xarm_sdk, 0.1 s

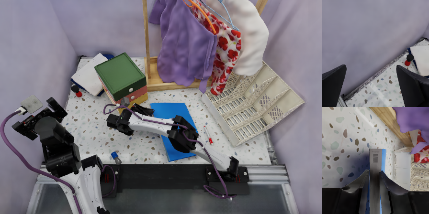R 295 64 101, 85 -35 -40, 18 -52 83, 20. L 143 451 359, 63 77 -4, 77 -63 -2, 87. Camera -167 11 968, 49 0 -87, 0 -100 0
right.set_servo_cartesian([295.4, 63.9, 100.9, 115.6, -22.4, 57.5])
right.set_gripper_position(192)
left.set_servo_cartesian([142.9, 451.3, 359.1, -158.5, -87.6, 29.1])
left.set_gripper_position(850)

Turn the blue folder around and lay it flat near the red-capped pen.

right.set_servo_cartesian([294.5, 76.5, 86.0, 119.9, -27.1, 54.3])
right.set_gripper_position(0)
left.set_servo_cartesian([143.0, 451.3, 359.1, -159.7, -87.6, 30.3])
